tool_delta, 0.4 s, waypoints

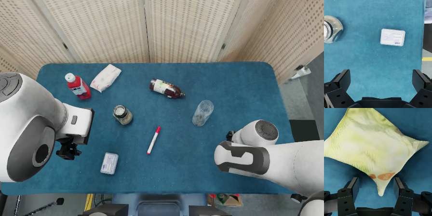R 316 850 146, -1 100 -1, 7 -1 -100, 50. L -265 567 133, -2 100 -1, -6 -2 -100, 85. Camera 870, 0 92 39, 100 0 0

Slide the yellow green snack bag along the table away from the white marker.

R491499478500500500504
